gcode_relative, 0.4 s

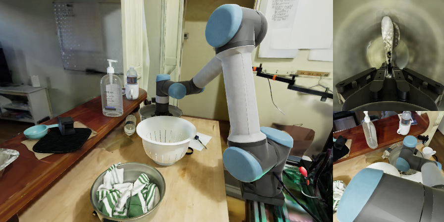R 484 -273 45, 0 0 -100, -86 -50 0, 8. Camera 267 619 517, 19 -91 -38, -97 -23 4

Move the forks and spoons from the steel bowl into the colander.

G91 G1 X-0.9 Y3.8 Z99.9 A0.2 B0.2 C0.0 S0.3
